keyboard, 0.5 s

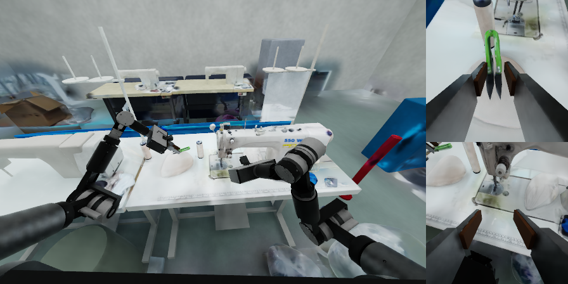R 100 472 415, -22 72 66, 95 0 32, 45. L -200 509 597, 65 75 15, 22 0 -98, 24. Base. Head 0 37. Camera 604, -1 61 79, 100 2 0

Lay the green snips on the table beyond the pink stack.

R> d53 f10 w19 i4 e20 j1 z5 L> a32 f27 w112 k1 q16 j2 x16
